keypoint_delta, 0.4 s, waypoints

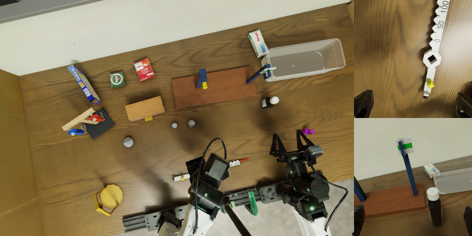R 397 738 2, -18 8 98, 96 23 16, 95. L 78 776 -135, 3 100 9, 35 7 -94, 73. Camera 935, -1 100 9, 100 1 0

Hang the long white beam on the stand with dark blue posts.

L508601484469494483496507468
